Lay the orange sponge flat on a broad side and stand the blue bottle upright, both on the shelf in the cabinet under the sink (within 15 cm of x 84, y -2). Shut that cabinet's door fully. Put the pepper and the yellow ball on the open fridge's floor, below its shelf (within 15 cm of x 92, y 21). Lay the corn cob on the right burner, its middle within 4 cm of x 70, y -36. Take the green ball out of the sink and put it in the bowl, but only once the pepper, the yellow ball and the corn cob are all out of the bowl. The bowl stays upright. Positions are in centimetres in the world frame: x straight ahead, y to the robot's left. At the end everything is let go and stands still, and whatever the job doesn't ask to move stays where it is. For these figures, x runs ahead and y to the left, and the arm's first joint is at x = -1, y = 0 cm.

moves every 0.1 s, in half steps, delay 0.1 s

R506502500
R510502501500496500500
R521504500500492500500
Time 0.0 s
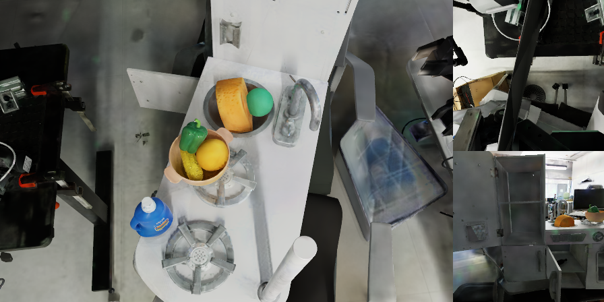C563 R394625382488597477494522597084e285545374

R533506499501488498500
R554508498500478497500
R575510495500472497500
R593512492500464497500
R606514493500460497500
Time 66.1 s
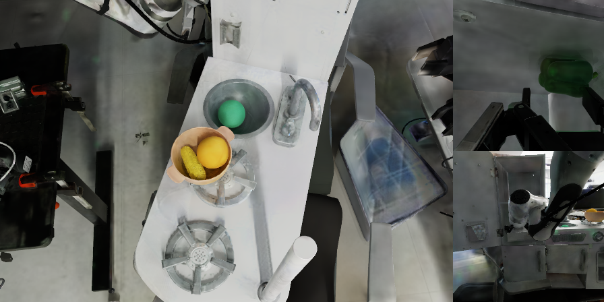C563 R520700457579562497504500600057e376618414

R390460488501512530500
R395464485498510530500
R380454472496506533500
R369444460495506537500
R359428444494502542500
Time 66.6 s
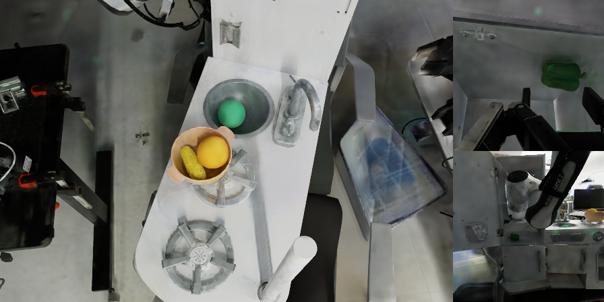C563 R504693455568573493512499599057e369594415

R352416433495500543500
R386434446497498534500
R403442441497496529500
R420452440496494526500
R428456434496494526500
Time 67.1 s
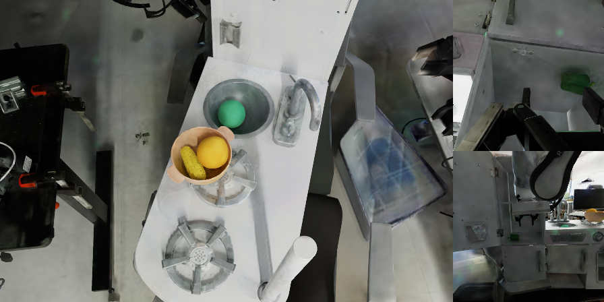C563 R487681447555583490513503599057e361574406

R444464445499494520500
R455458438499492517500
R459458431499490517500
R462454421497488519500
R470458436500490516500
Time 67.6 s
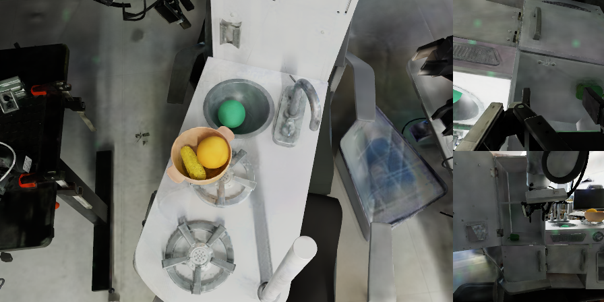C563 R477675434546588491508506599057e355563396

R474456431498488514500
R474458428498488514500
R476456420498486514500
R482462435500488513500
R486460430501488511500
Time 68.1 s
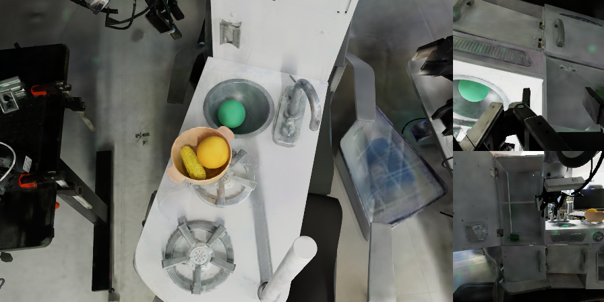C563 R473669420540591492502507600057e350557387

R485460427501486511500
R486458417501486511500
R490464431501488508500
R494464430501488508500
R498464428501486508500
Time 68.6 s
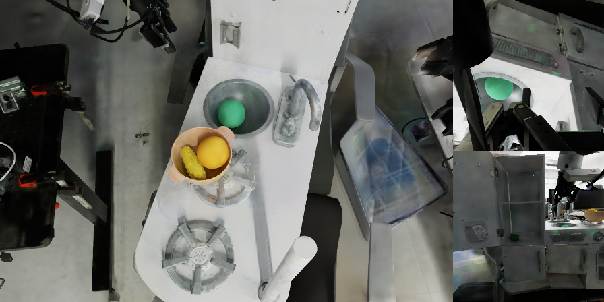C563 R471664406537593494496508600057e346553381

R500464419502486510500
R503468432502488507500
R508470428503488505500
R512472427505486504500
R516472419505486504500
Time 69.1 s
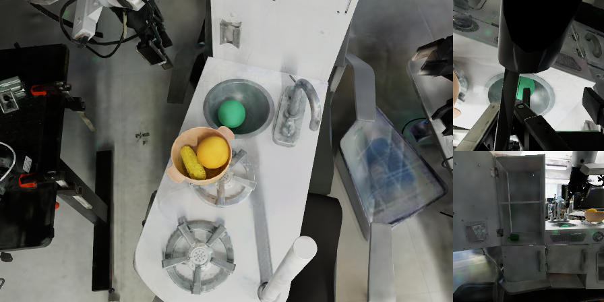C563 R470661393534594496491508599057e343552376

R516474432505488504500
R520474430504488501500
R528476430506488500500
R533476421506488500500
R534476435506488500500
